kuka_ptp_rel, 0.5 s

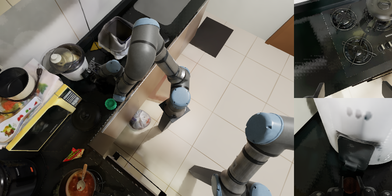R joints -132 -122 -127 23 88 2, 370 -833 40, 50 -50 -71, -71 -71 0, 22. L joints -45 -53 -111 -87 69 41, 374 354 403, 46 -4 -89, -1 -100 5, 88. Camera 335 -164 1072, -19 -27 -94, -82 57 0

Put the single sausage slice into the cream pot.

R: PTP_REL {A1 0.89, A2 20.05, A3 3.71, A4 -24.16, A5 -0.38, A6 0.37}
R: GRIP(0.0)
